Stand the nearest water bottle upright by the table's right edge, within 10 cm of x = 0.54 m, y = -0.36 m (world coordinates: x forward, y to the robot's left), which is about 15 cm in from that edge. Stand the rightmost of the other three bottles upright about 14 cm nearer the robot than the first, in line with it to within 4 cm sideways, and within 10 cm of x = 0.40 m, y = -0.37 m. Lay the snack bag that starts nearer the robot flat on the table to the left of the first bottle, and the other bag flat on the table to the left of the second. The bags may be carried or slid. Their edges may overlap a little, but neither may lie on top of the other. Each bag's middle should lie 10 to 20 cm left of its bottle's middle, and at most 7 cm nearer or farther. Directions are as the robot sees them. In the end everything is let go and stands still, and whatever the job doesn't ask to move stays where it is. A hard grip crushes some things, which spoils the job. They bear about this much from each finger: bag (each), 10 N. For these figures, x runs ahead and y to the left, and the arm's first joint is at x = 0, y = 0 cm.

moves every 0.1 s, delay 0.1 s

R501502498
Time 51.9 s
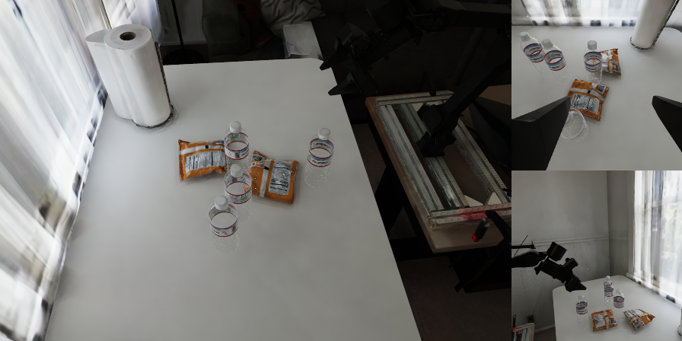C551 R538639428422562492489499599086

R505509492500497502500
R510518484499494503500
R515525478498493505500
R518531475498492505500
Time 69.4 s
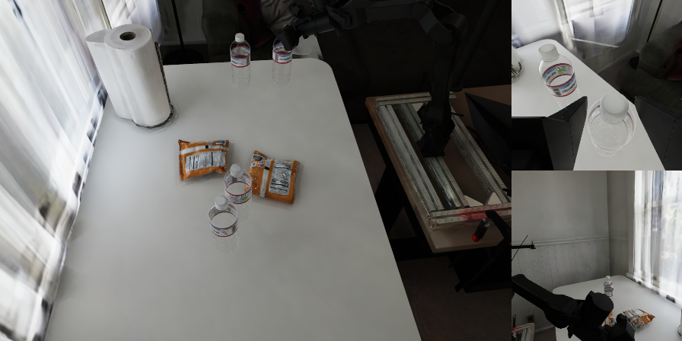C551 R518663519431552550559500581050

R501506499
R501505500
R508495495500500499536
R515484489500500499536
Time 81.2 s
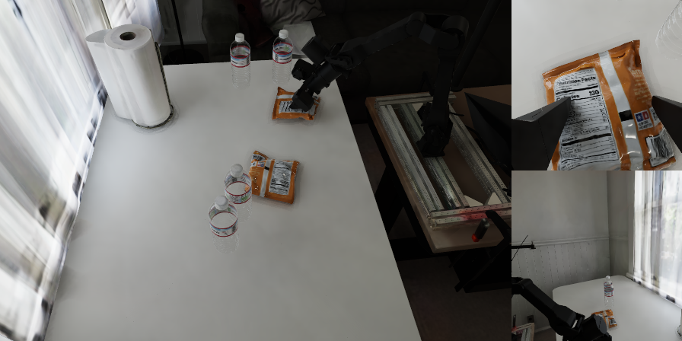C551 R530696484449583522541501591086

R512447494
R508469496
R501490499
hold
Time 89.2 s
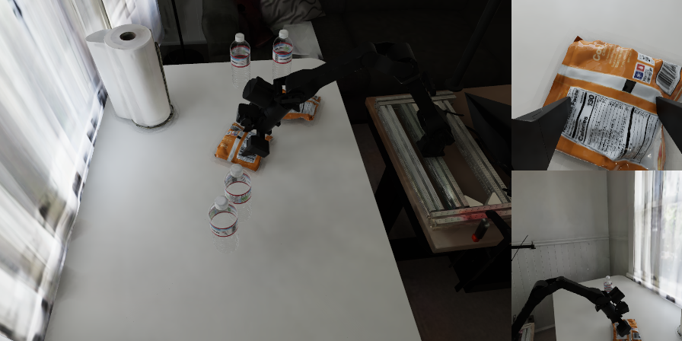C551 R488705439444583501502501600086

R494501516500503500500
R494501515500503500500
R495501514500503499500
R494502515500503499500
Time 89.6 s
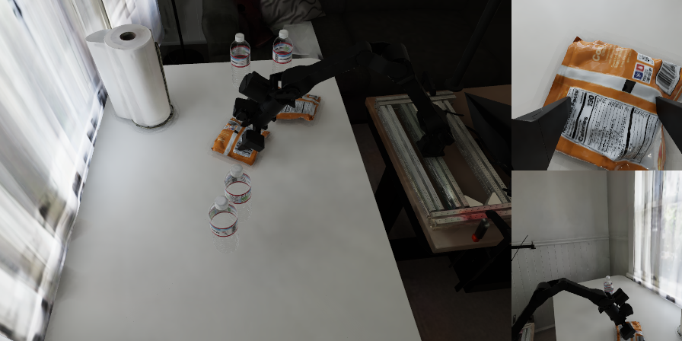C551 R485705445444583503506501600086

R494501515500503500500
R496501515
R497501515500503500500
R497502515500503499500
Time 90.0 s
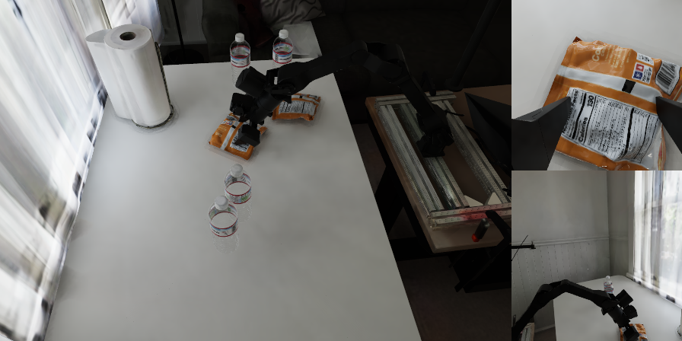C551 R483705451444583505510501600086

R497501516501503500500
R497502516501503499500
R497502516500503499500
R497501515500503500500
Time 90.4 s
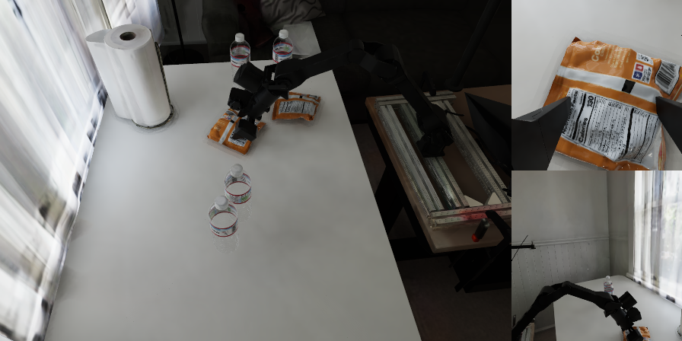C551 R482705456444583507514500599086

R497500516
R498501516500503500500
R500501516500503500500
R501501515500503500500
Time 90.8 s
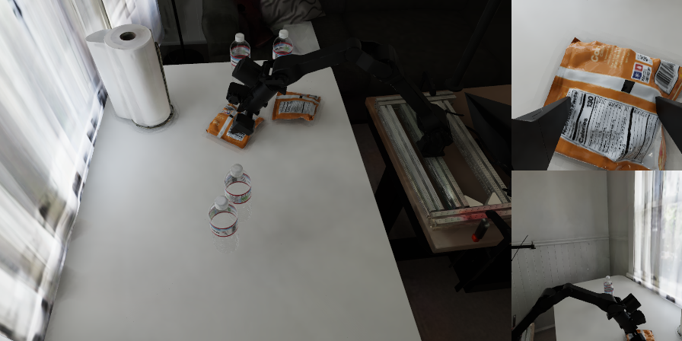C551 R481705462444583509517500598086

R501503516500503499500
R500501516500503500500
R500501515500503500500
R500501515
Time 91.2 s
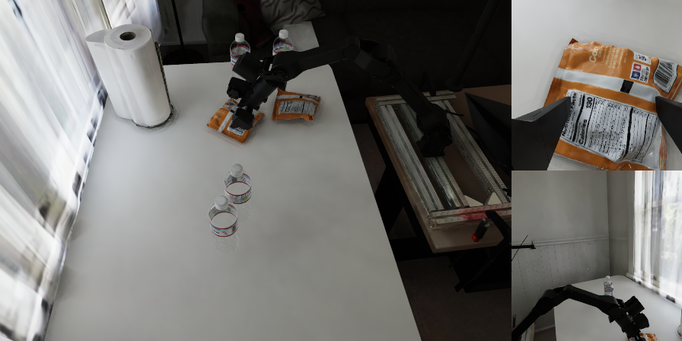C551 R481705468445582512521501598086

R501502515500503499500
R501502512
R501501509
R503479504
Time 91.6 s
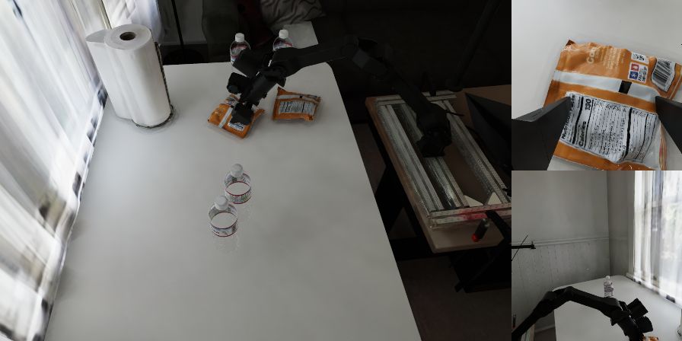C551 R481705473445583513524501597086

R505455500
R514443497
R523445494
R528452493
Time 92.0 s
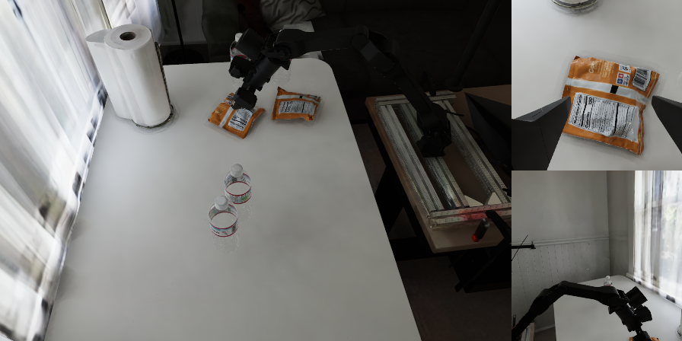C551 R486687472446583513524501597086

R528453493
R516470496
R504490499
R498502501
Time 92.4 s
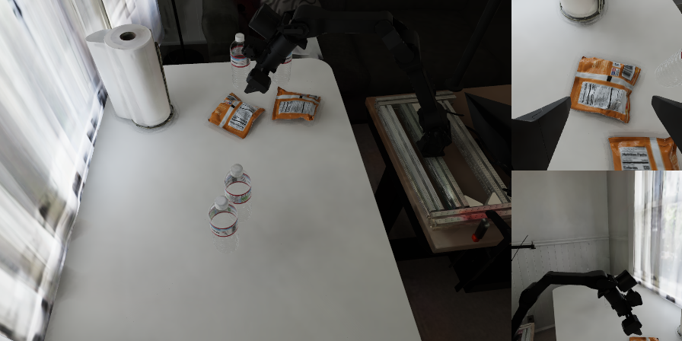C551 R493674471446583513524501597086

hold
R500500500
hold
hold
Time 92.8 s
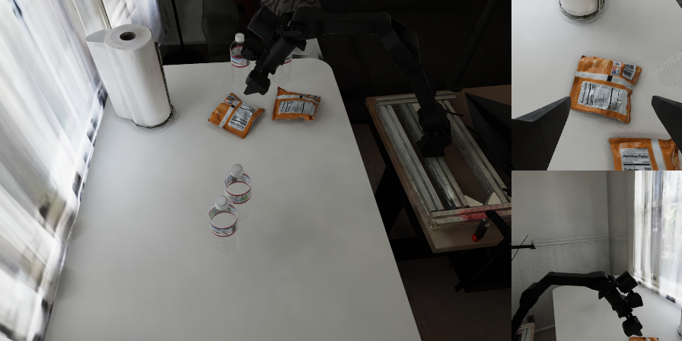C551 R493676471446583513524501597086

R500498500
R500498501
hold
hold
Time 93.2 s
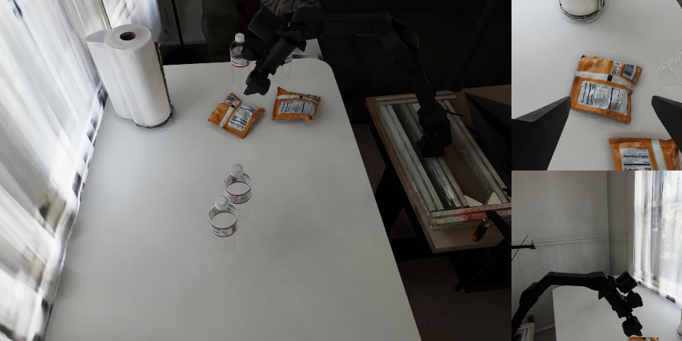C551 R493675471446583513524501597086

hold
hold
hold
hold
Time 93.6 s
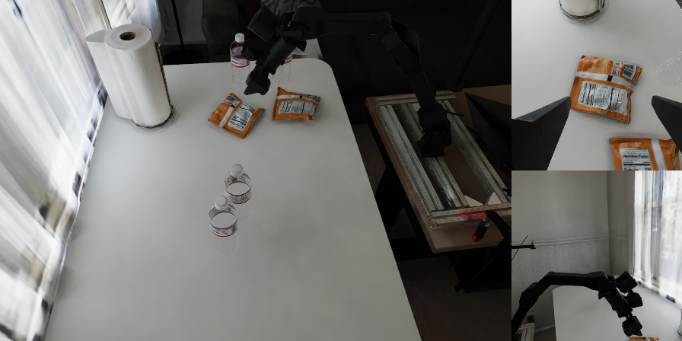C551 R493675471446583513524501597086

hold
hold
hold
hold
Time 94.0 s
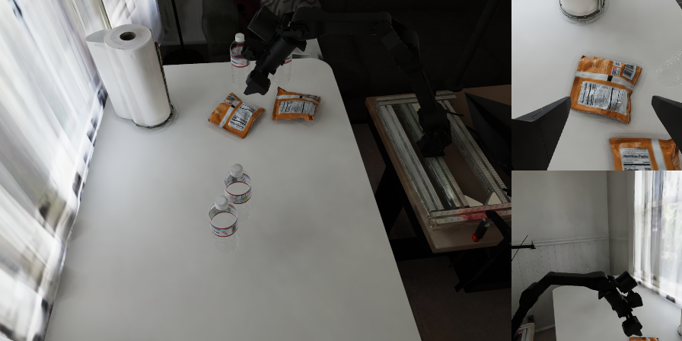C551 R493675471446583513524501597086

hold
hold
hold
hold
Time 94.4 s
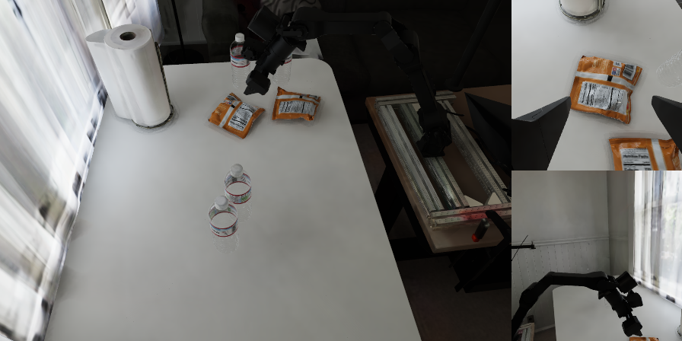C551 R493675471446583513524501597086

done
